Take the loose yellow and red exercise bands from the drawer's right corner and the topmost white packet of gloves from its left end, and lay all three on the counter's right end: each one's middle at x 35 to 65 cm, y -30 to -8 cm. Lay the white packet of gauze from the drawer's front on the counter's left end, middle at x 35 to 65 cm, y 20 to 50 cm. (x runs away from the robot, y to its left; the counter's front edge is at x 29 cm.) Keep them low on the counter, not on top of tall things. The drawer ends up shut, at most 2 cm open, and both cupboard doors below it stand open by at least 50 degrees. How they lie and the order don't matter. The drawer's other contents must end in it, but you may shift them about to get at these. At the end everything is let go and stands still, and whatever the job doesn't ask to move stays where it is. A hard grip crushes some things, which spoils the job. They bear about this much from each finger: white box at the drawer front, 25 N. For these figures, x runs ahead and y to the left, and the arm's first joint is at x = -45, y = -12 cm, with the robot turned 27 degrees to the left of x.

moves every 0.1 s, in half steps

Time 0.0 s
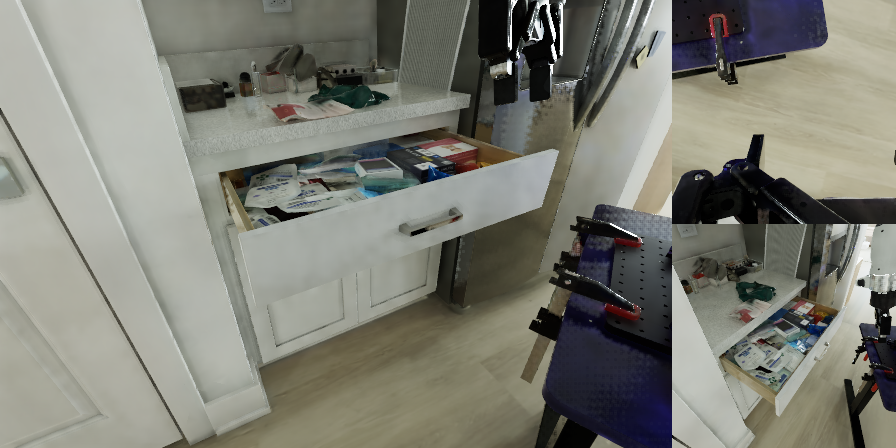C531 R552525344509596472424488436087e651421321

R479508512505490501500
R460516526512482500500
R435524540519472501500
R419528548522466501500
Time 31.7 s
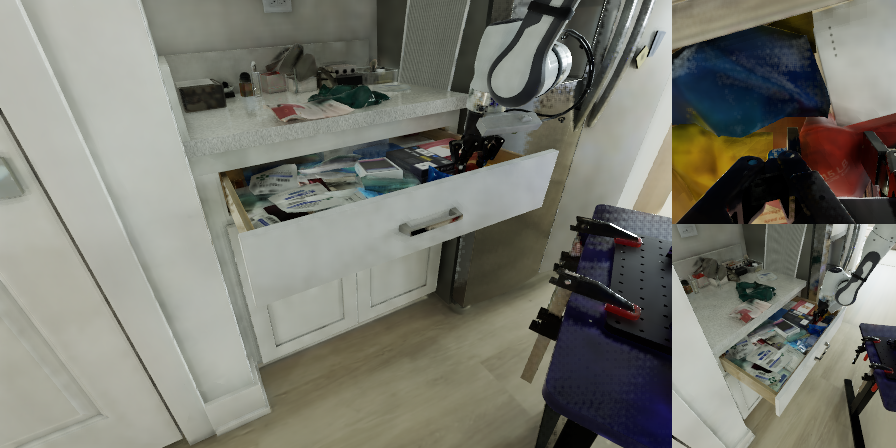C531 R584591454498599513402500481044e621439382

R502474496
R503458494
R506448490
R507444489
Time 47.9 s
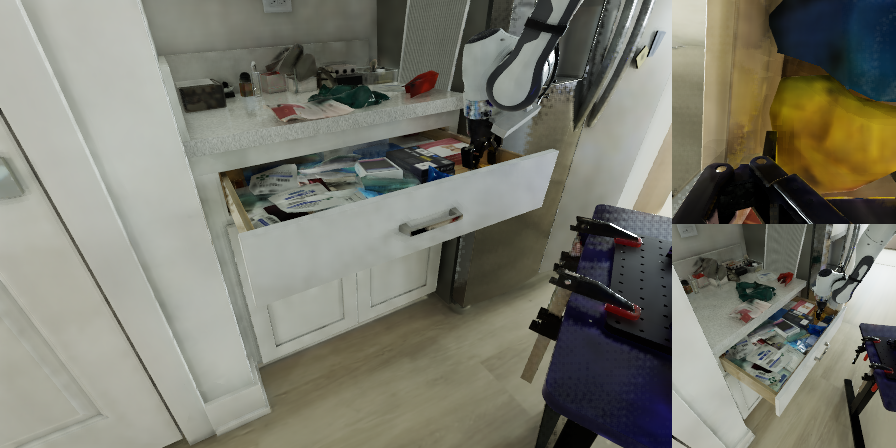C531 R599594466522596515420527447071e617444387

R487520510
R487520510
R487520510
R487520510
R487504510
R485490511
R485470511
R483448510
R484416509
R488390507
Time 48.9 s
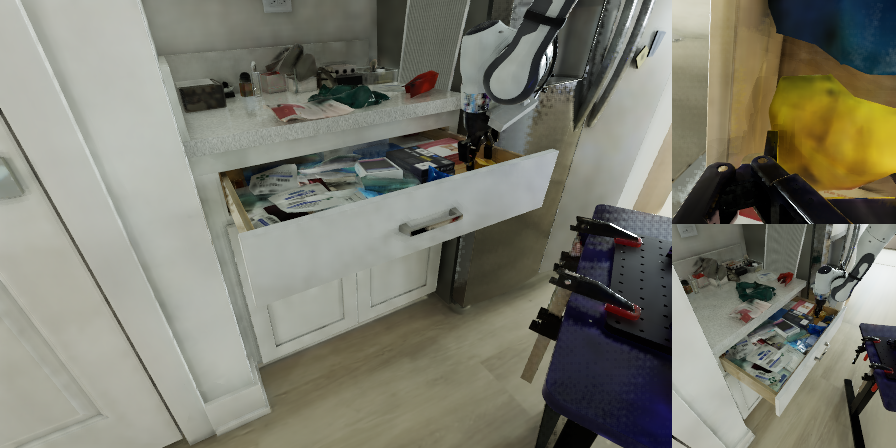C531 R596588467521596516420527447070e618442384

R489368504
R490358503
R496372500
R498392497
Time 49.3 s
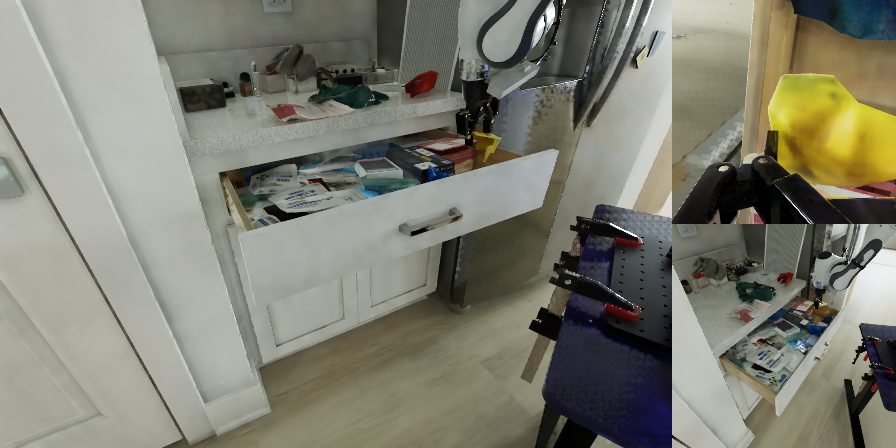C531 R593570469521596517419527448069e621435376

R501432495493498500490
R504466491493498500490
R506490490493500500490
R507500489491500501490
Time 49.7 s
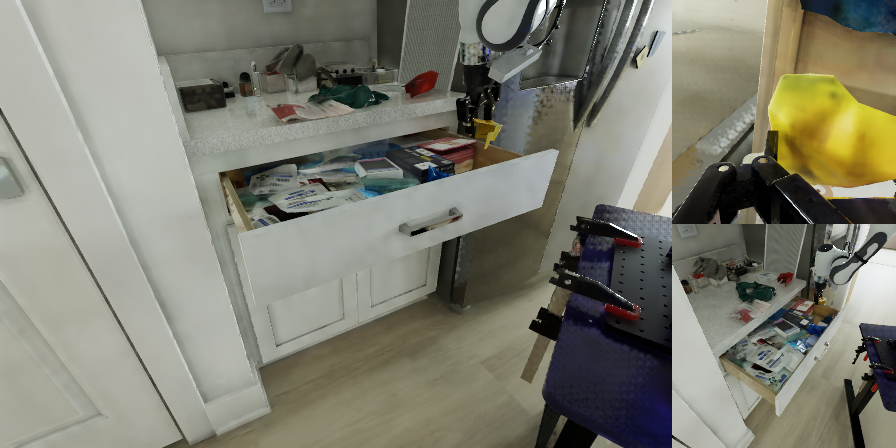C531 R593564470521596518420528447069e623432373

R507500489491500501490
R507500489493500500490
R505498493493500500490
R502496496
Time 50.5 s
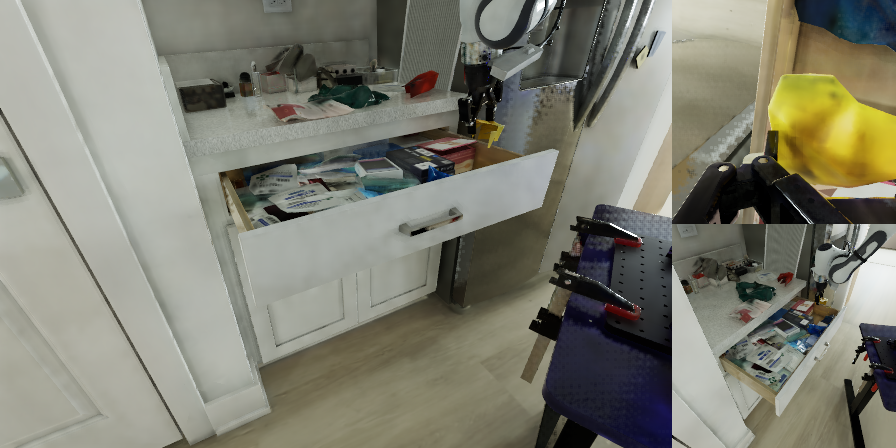C531 R594564468522597514420526446069e623432373

hold
hold
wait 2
R496474505502496499490
R489450509502490499490
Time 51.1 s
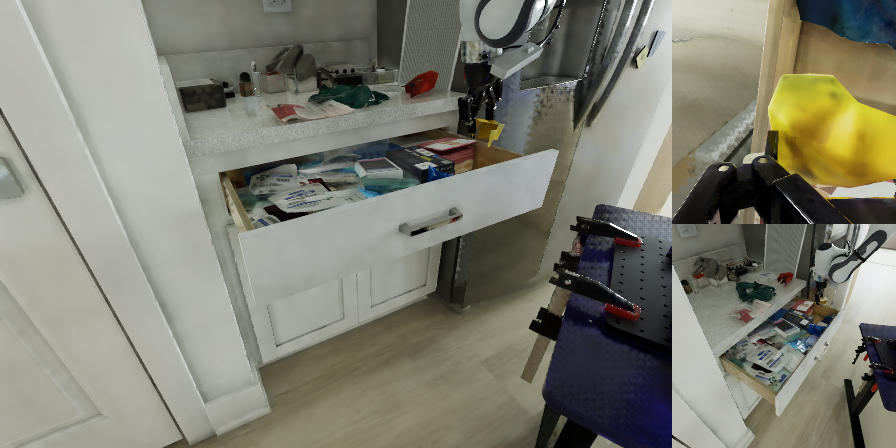C531 R593563469522597514420526445069e623432372

R482410513503484498490
R475380517503478498490
R471362522503474498490
R468356524503470498490
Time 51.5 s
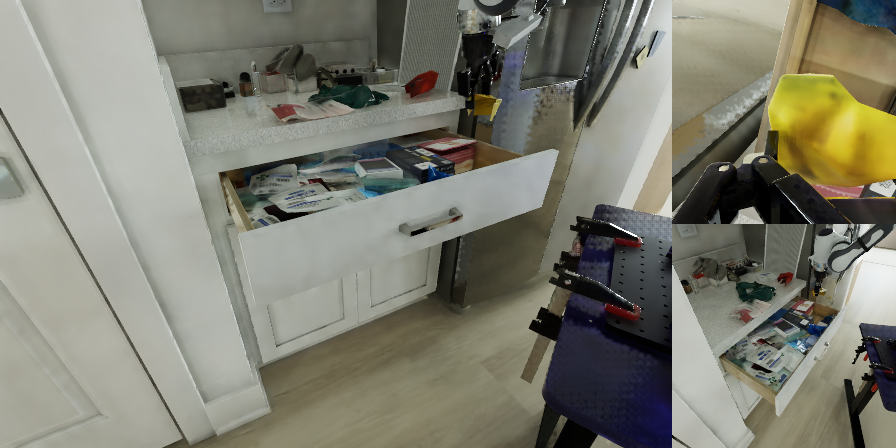C531 R590545472521596518427527437069e625428366

R464370533503466498490
R460388542503462498490
R456418551502460496490
R454440560502460496490
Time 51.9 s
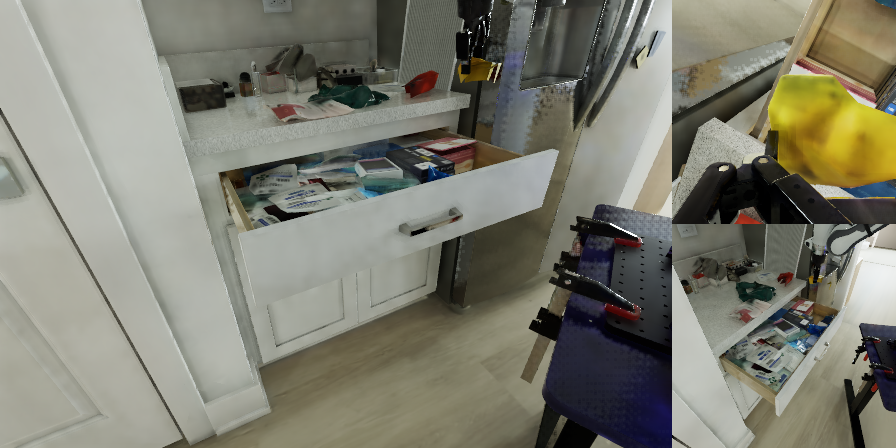C531 R584527477517595524441530425069e626426362

R450460569503460498490
R445476576503458498490
R441492586503458498490
R439502594503456498490
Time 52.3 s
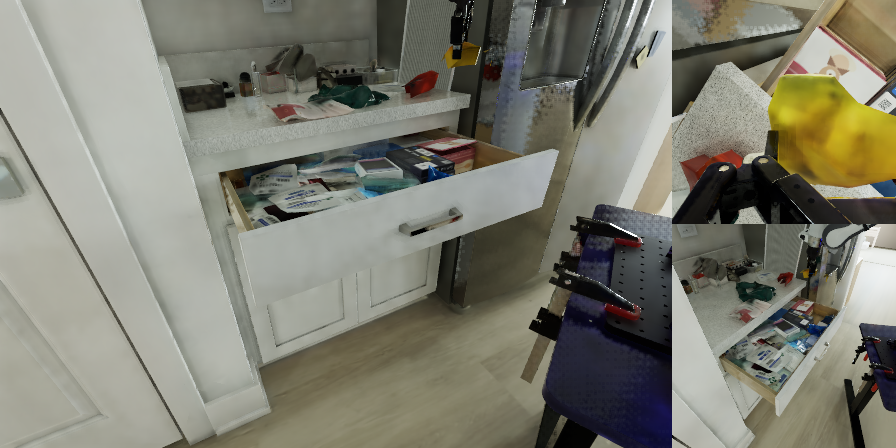C531 R577519485513595529459532414069e625427364

R436512600504456500490
R434518606505456501490
R434522608506454503490
R433522611508454502490
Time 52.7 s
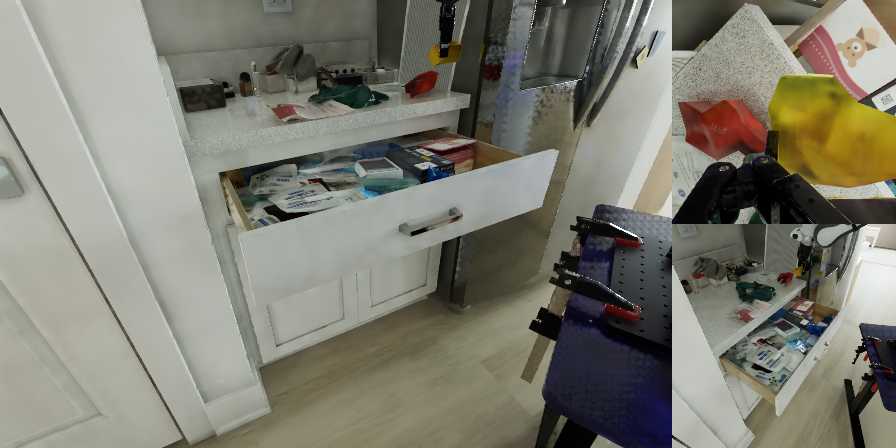C531 R570519496507594532481533408069e622432372

R431522612509454504490
R431522612509456504490
R431522612509456504490
R431522612509456504490
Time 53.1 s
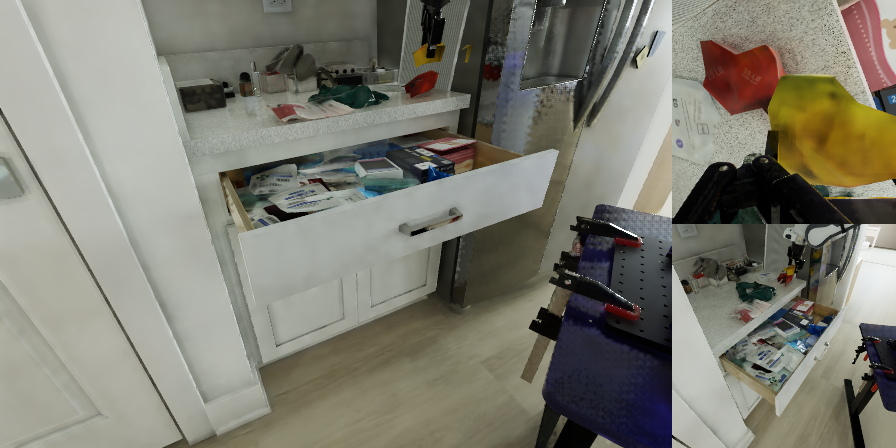C531 R562519508500594535502535406069e620439382

R430522613509456504490
R430522613507456505490
R430528610507456505490
R434534608506456503490
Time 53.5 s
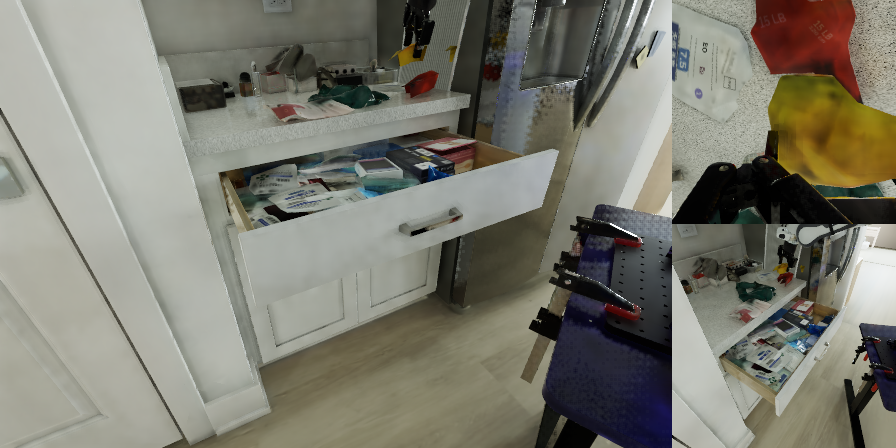C531 R553520520491593537524538411069e617450391

R440552600506462503490
R446566594505468504490
R460586574504478502490
R471592557502488503490
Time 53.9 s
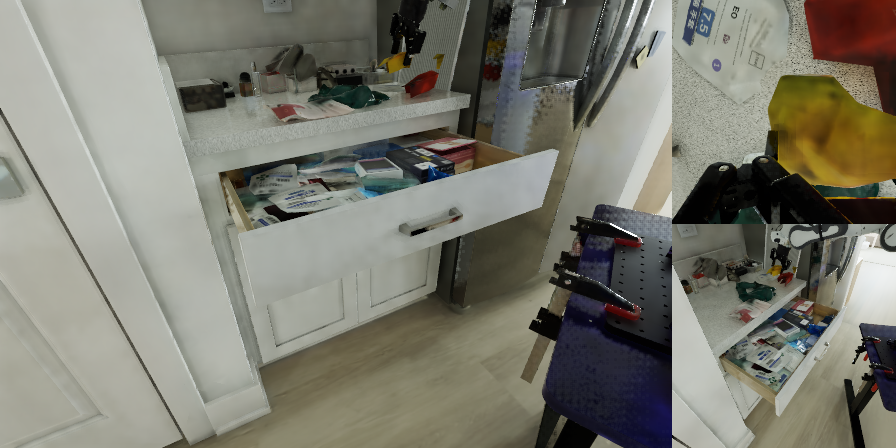C531 R547526530484592536538539416069e614464400

R478584541502494503490
R480570530
R482558525
R484550521
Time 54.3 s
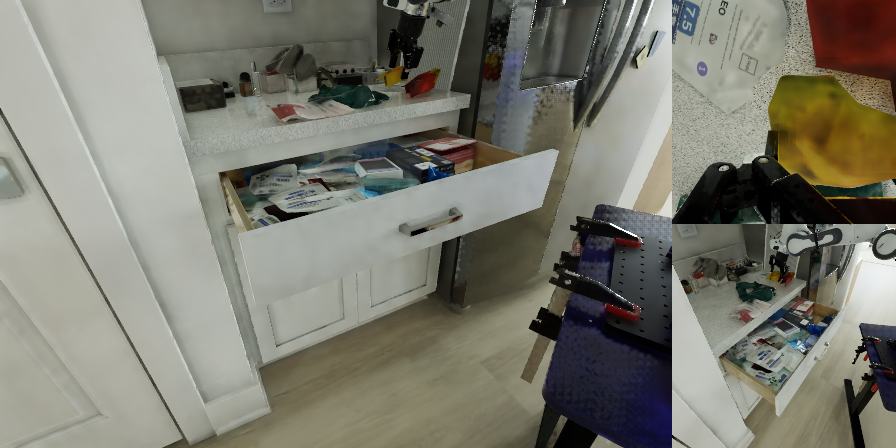C531 R547535532483593534540538416069e613471403

R483546519505500501490
R483540519508502502490
R483538519508502502490
R485538518508502502490
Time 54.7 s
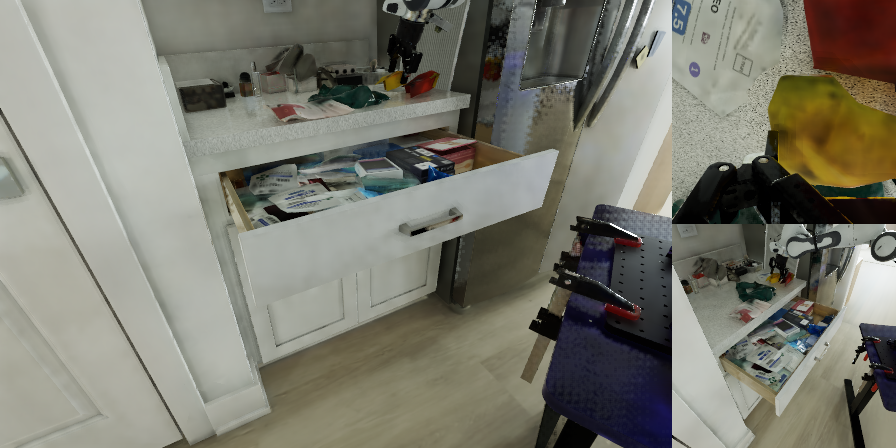C531 R546538533483593534540538416069e612473404

R487540517507502500490
R489540516507502500490
R489538516507502500490
R489532516507502500490
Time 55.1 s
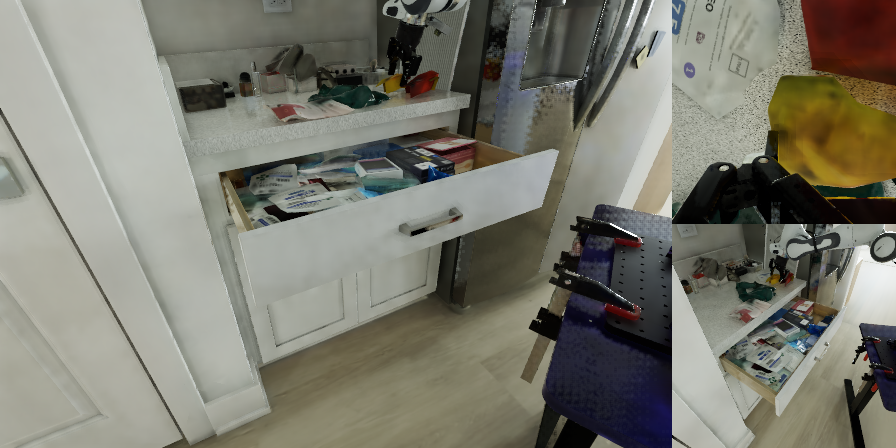C531 R546540533483593534540538416069e612474404

R489532516507502500490
R489532516507502500490
R489532516507502500490
R489532516507502500519
R489530513507502500518
R489526509504502500518
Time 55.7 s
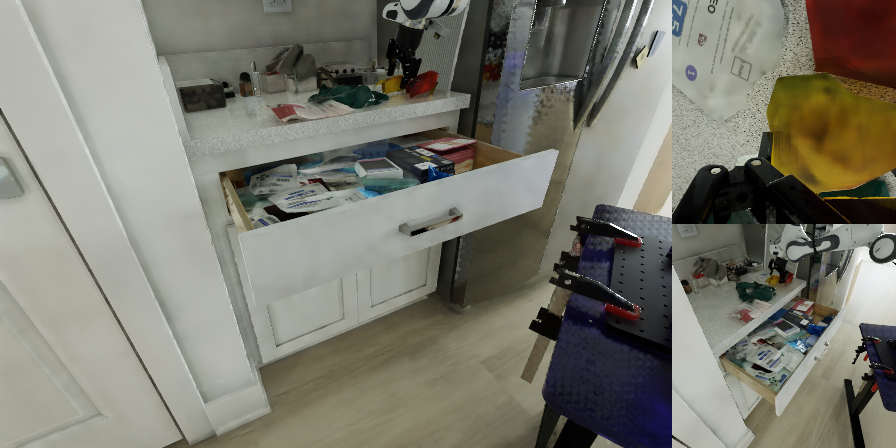C531 R546543534482592535539540417080e612475404

R491518505504502500511
R499504505
R505494504
R507490505
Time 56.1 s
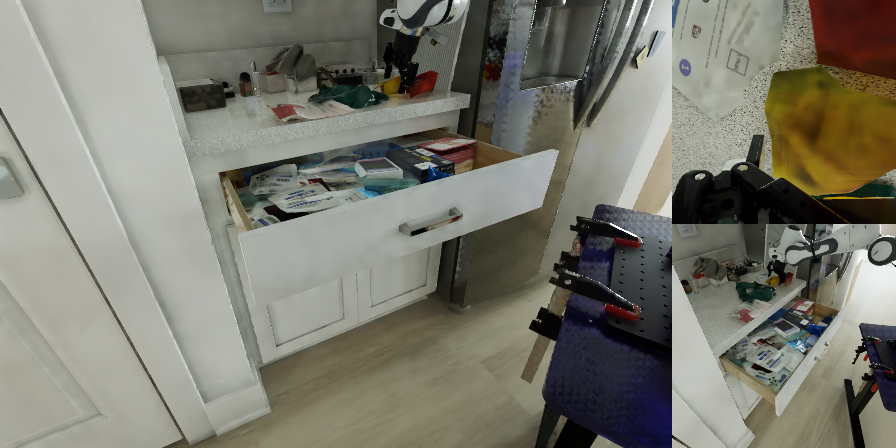C531 R544545535482591537539541418087e611477405

R508490502
R507494500
R505498497
R502498496
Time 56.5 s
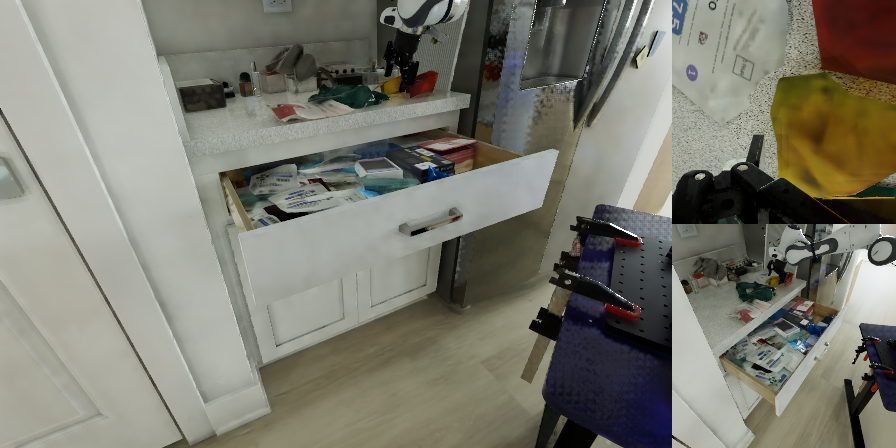C531 R544544535482591538538542418087e611477405

R502498496
R502498496
R502498496
R501498495
R501500495
R501500495
R501502495
R501502495
R501502495
R501502495
R501502495
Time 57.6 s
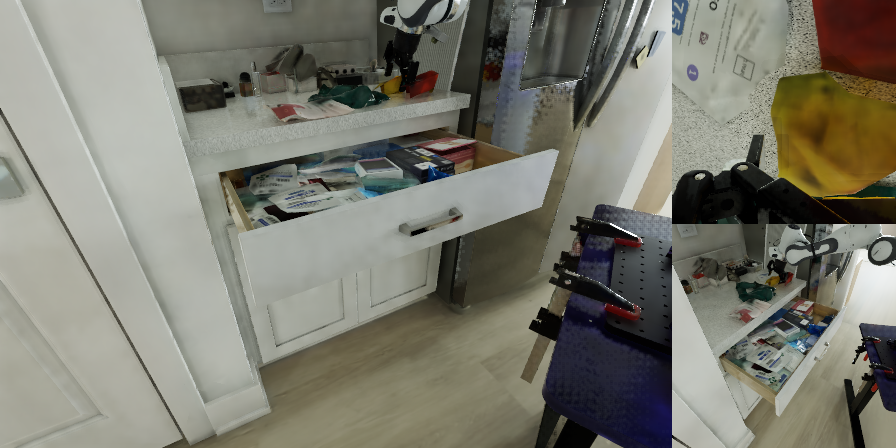C531 R544544535483591538539542418087e611477404

R502500496
hold
hold
hold
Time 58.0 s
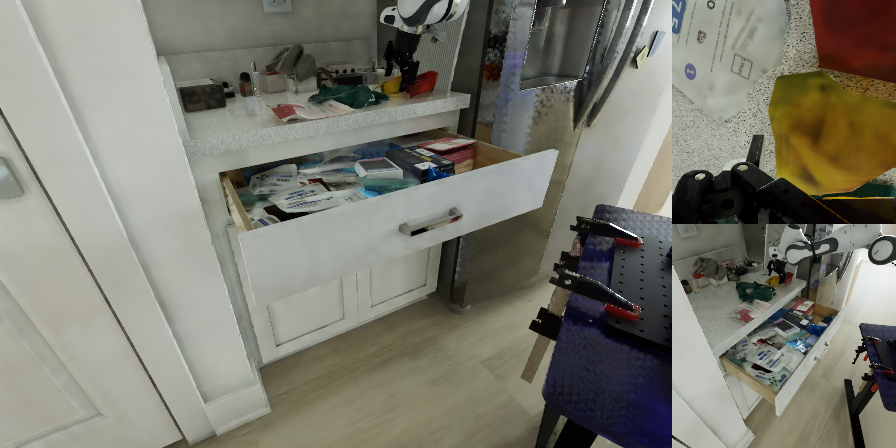C531 R545544535483591537539541417087e611476404

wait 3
R503484498
R503466494
R505446488
R504430484
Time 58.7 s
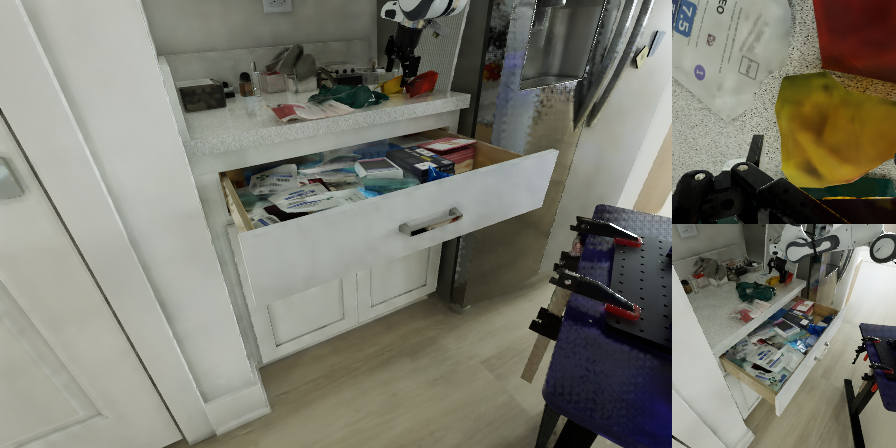C531 R545539535483591538539541418087e612473403

R506424478
R506422475
R517434458497496502500
R527448443497494502500
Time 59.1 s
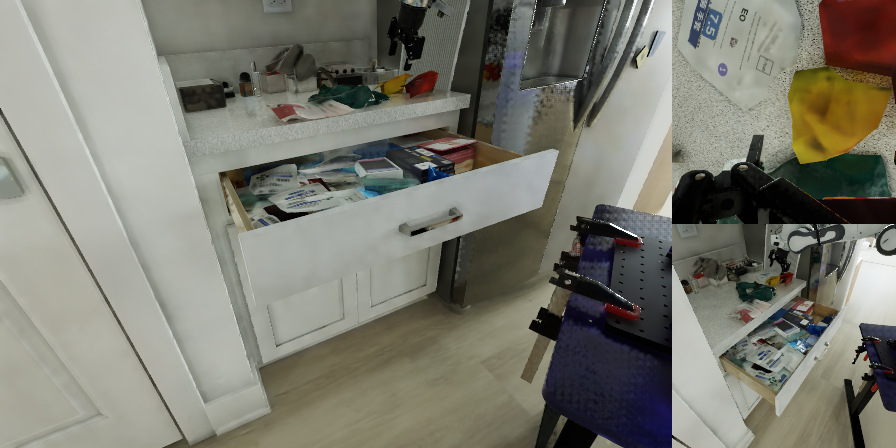C531 R548528532485591538539541418087e614465400

R536468423495492503500
R542482413496490505500
R543490407499490505500
R544494405501488506500
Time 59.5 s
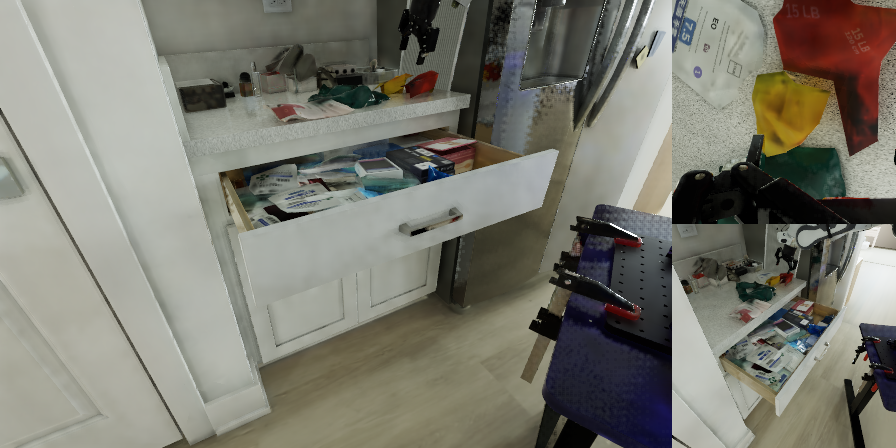C531 R555525522485592536541539417087e621451393

R543492403501486506500
R542490401501486506500
R541486404504486507460
R540484407504486507460
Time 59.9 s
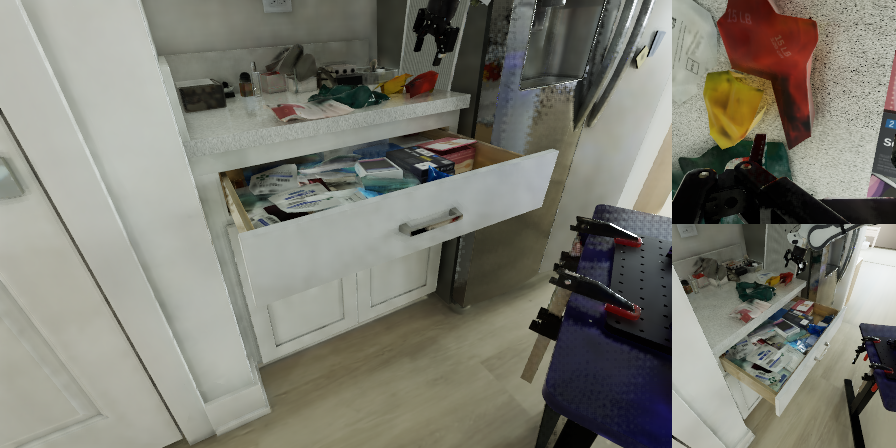C531 R564525509484593534544537418079e627439383

R540484409506486506460
R540484414506486506470
R537494420506486506480
R535504426509488507490
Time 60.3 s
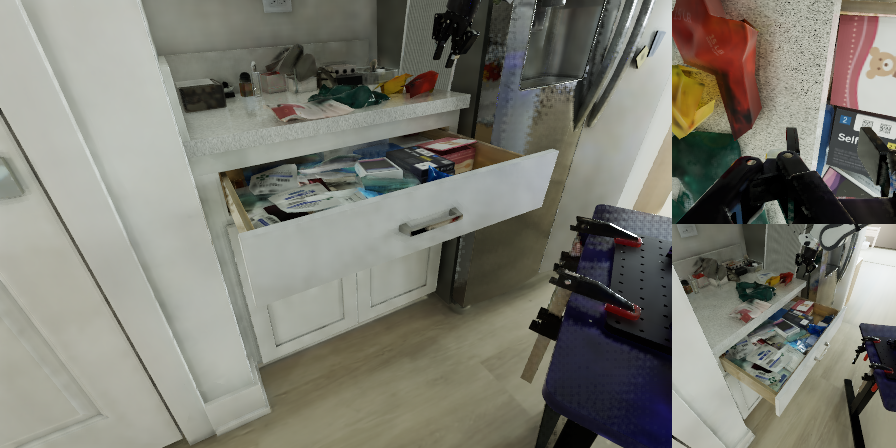C531 R572526495482593532547536419044e631431372

R529524439509488507500
R525540451509490507500
R513556471509490507500
R503564489509492507500
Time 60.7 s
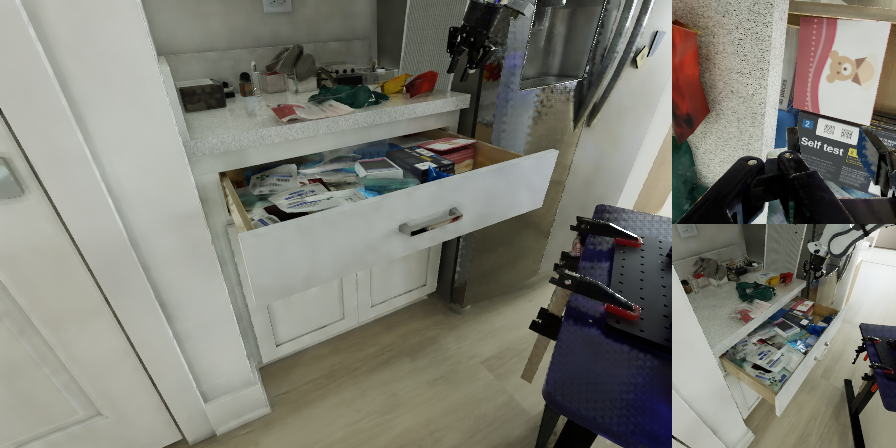C531 R579535485482593531549536420044e633427367

R492570507509492507500
R484572521510492508500
R480578533510494508500
R481582539509494507500
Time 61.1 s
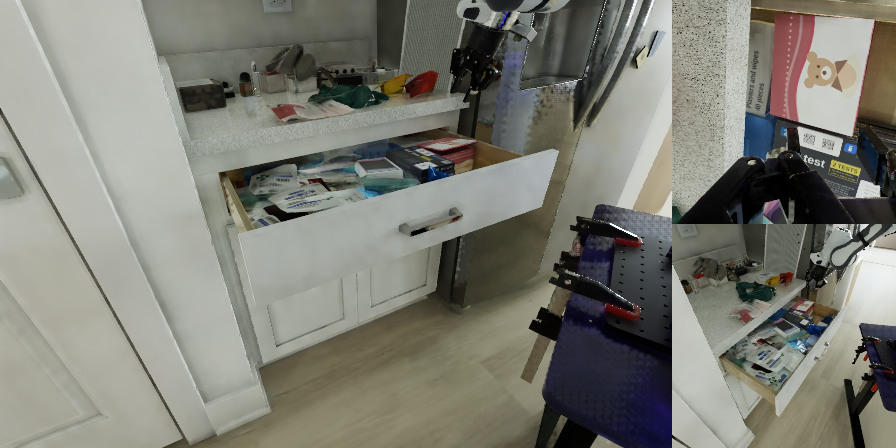C531 R581547482481593531549536420044e633429370

R481586543510494506500
R478588545510494506500
R475588545510494506500
R474588543509494504500
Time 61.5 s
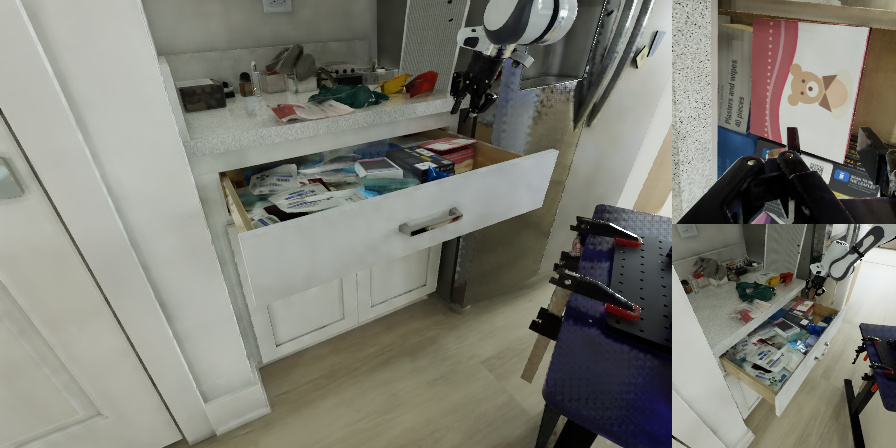C531 R583561483480593530549536421044e633434378

R472560544509494504500
R471552545510496506500
R470544548510496506500
R470530548510496506500
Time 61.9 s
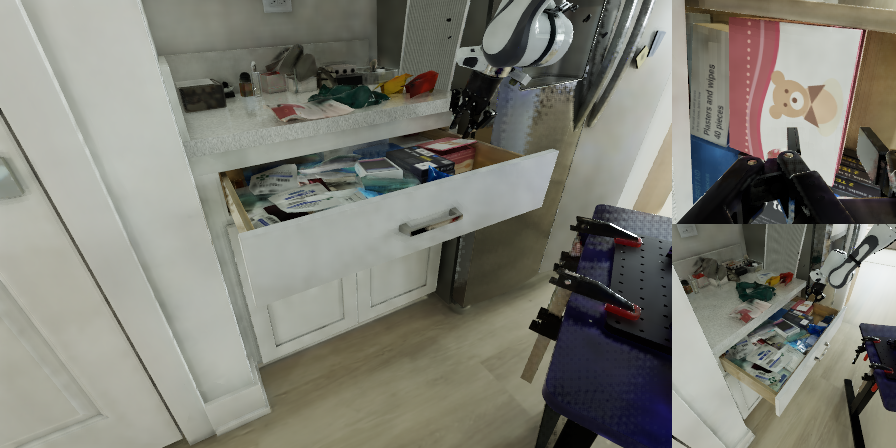C531 R583571482480593530549536421044e632438384

R470530548509496504500
R468528549511496503500
R468520549511496503500
R468520549510498506500
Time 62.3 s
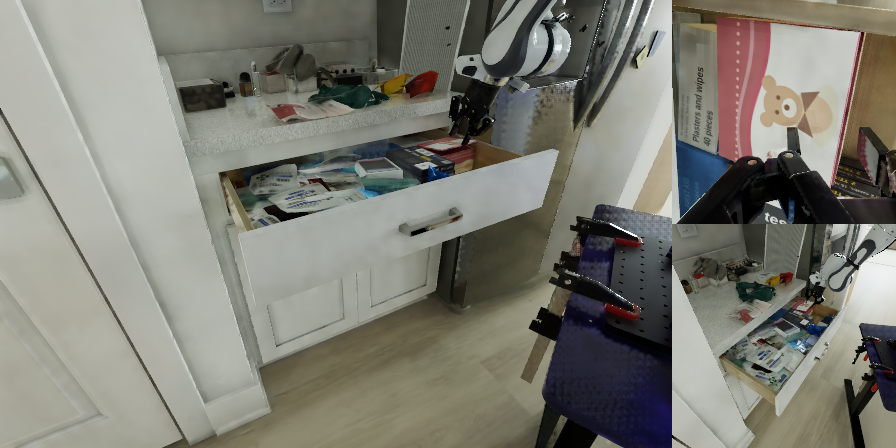C531 R584575482480593530550536421044e632440386

R468520549510498506500
R470520548510498506500
R470516548509498504500
R470516548509498504500
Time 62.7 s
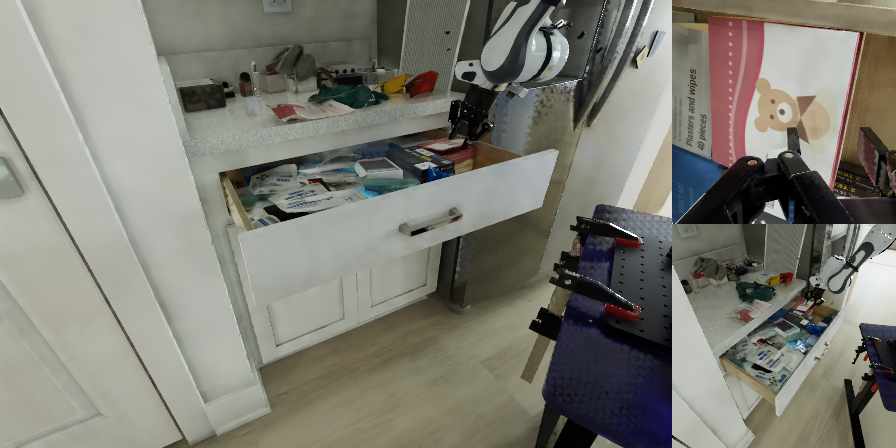C531 R584578482480593530550536421044e632442388

R470514548509498504500
R469516546509498504500
R469516546511498503500
R469512546512498505500
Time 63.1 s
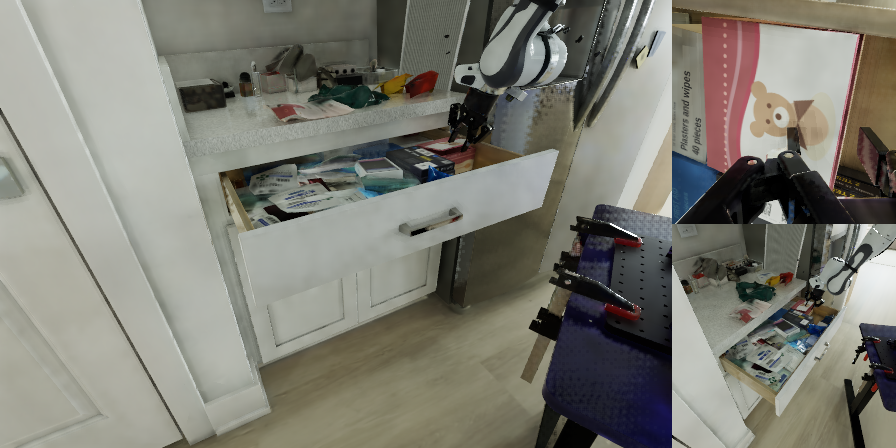C531 R584580482480593530550536421044e631443389

R469506546510498506500
R469502546509498504500
R471500545509498504500
R471500545509498504500
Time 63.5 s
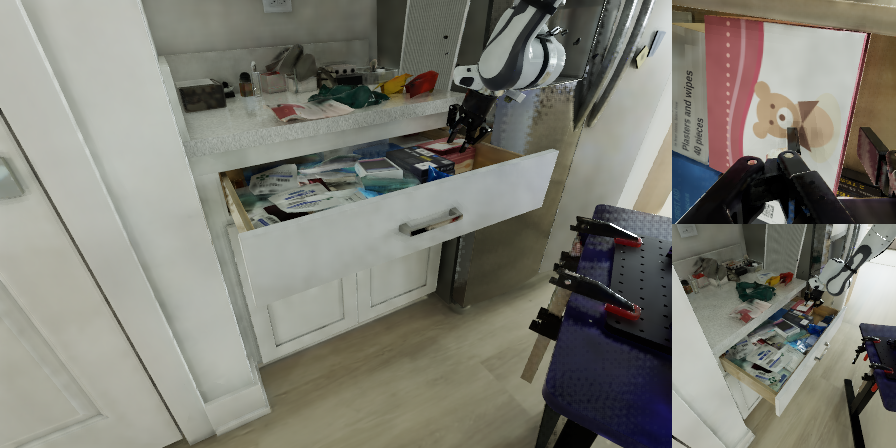C531 R582580484479593531550537422044e630444390

R475500540509498504500
R482500532506500503500
R490500522
R496496514
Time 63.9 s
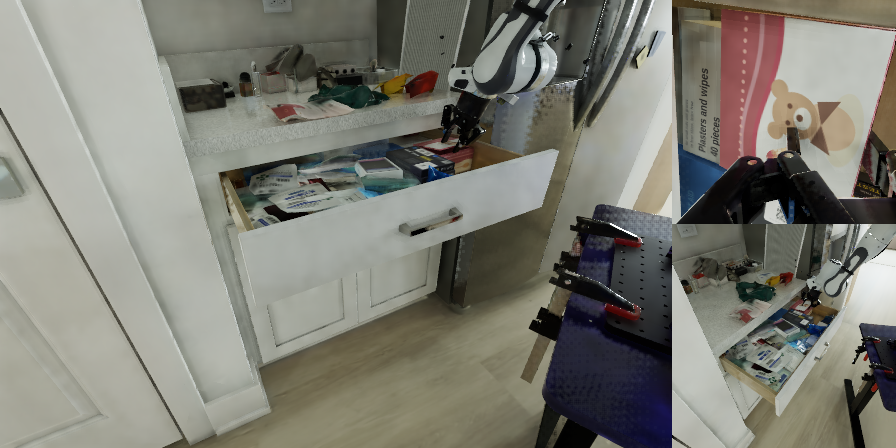C531 R580581488478592534550540423044e629447392

R500494507
R501494502
R501496497
R501496497
R501496497
R501496497
R501496497
R501496497
R501496497
R501496497
R501496497
R501496497
R502496496
R502496496
R501498495
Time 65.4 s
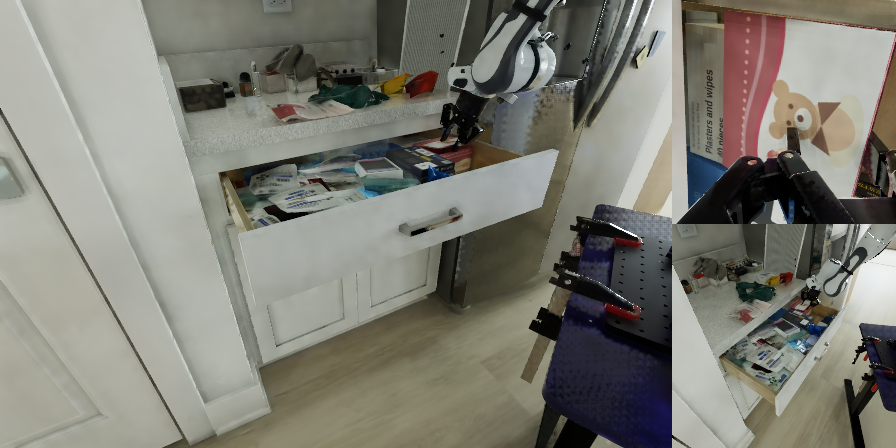C531 R579581489478591534550541423044e629447392

R501498495
R501500495
R501500495
R501502495
R501502495
R501502495
R502502496
hold
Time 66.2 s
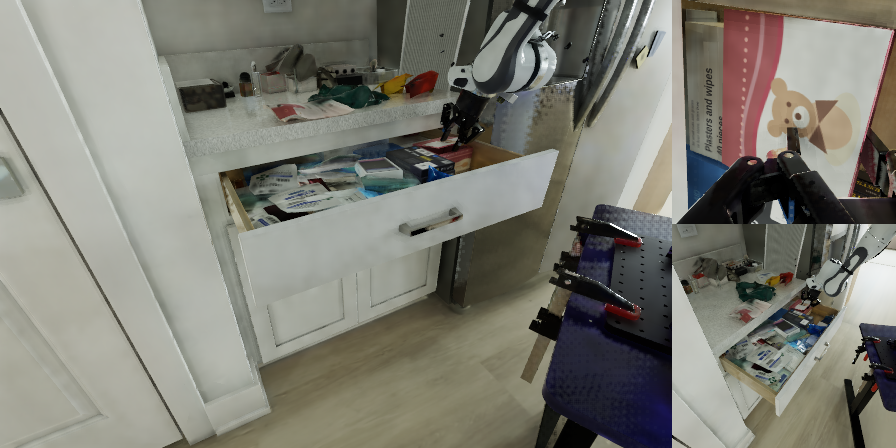C531 R579580488478591534550541423044e629447392

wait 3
R505500493
R509500483
R512502477
R515502475
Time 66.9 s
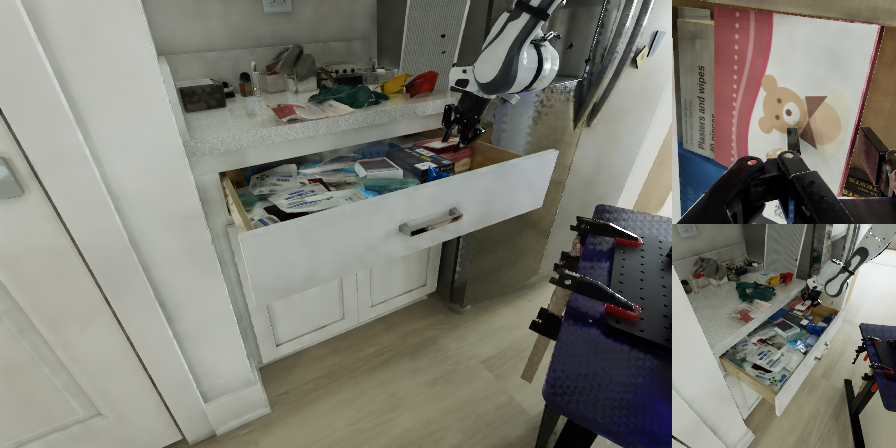C531 R580581486478591534550540423044e629446392

R512508481
R509514488
R507512496
R504514500
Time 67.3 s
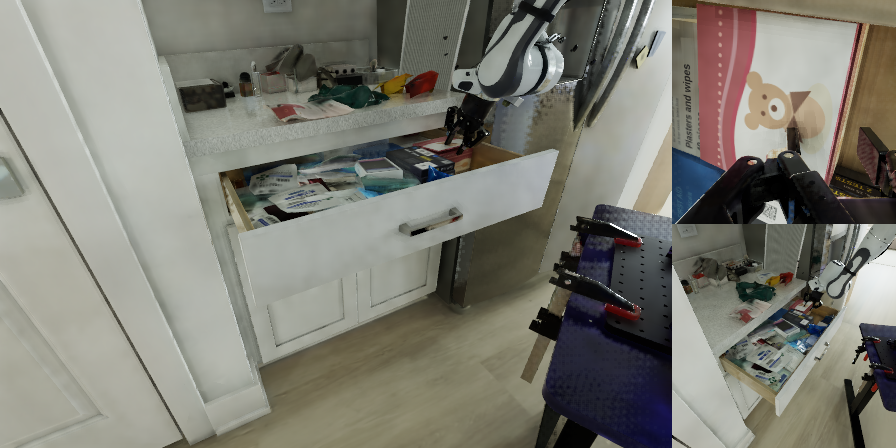C531 R581582484478592534550540423044e630446391

R502518503
R500518504
R499522505
R497526506
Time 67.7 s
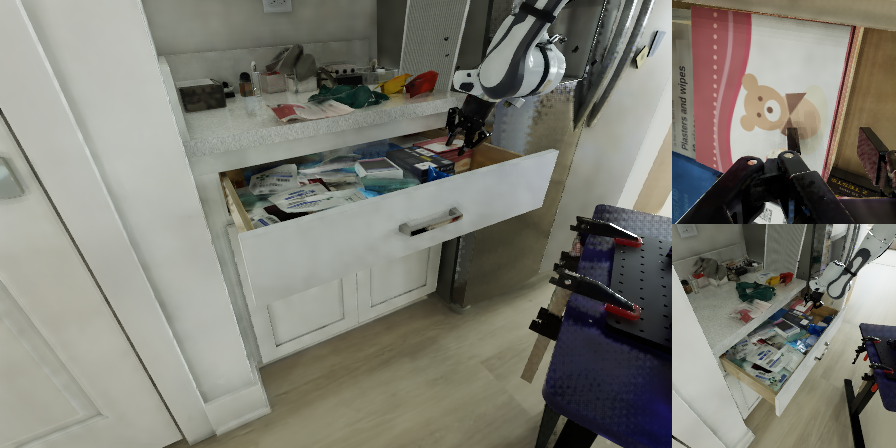C531 R582583483479592534550540423044e630446391

R495526507
R495524507
R493520509
R493516509
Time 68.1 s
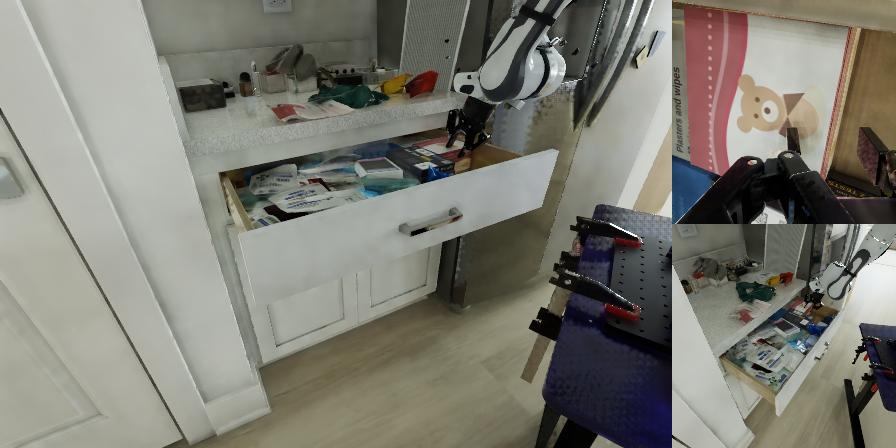C531 R582584483478592534550540423044e630446392

R492516510
R492514510
R494514510
R494510510
R494510510
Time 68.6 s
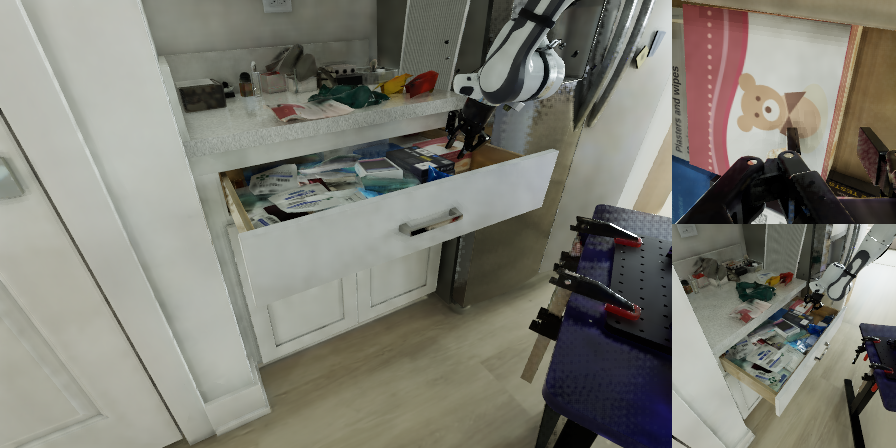C531 R582584483478591534550541423044e630447392

R496510509
R497508506
R498508504
R499508503
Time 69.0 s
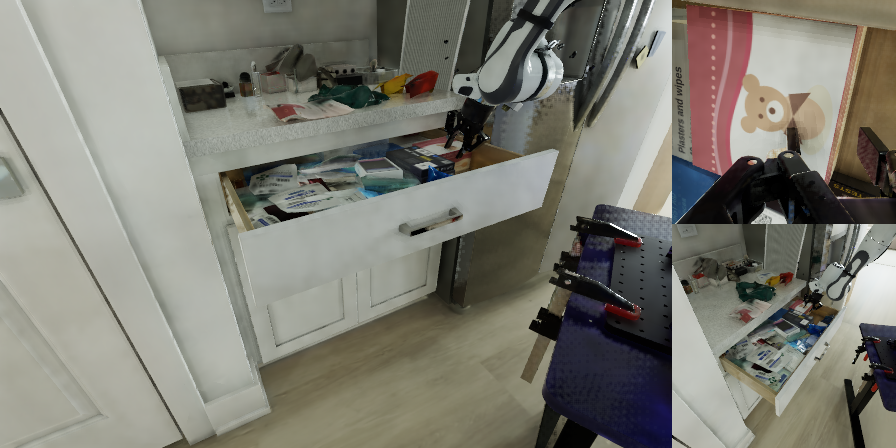C531 R582584484478591535550541424044e630447392

R500508500
R500508500
R502490496
R503470494
R506444487
R508418482
R502398464497494499500
R502390443495488499500
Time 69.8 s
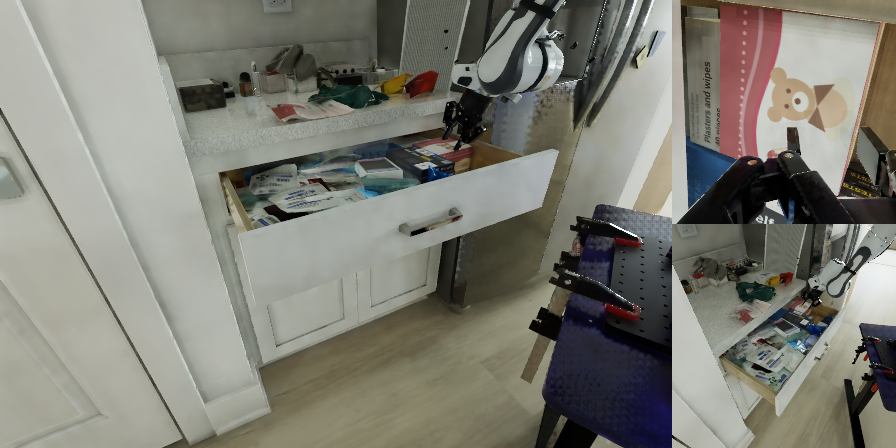C531 R579577485476590536549544425044e631444390

R490408420495478499500
R481430404495470496500
R472456396497462495500
R465472393497460495500
